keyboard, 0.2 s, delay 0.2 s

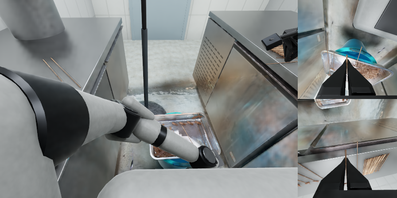R 517 246 449, 27 95 14, 7 -16 98, 2. L 254 645 213, 17 97 18, -94 21 -25, 1. Base. Camera 1094, 0 71 70, 100 0 0

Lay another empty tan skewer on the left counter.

R> a12 f2 s8 k1 q5 x2 L> a5 r22 s7 e1 x1
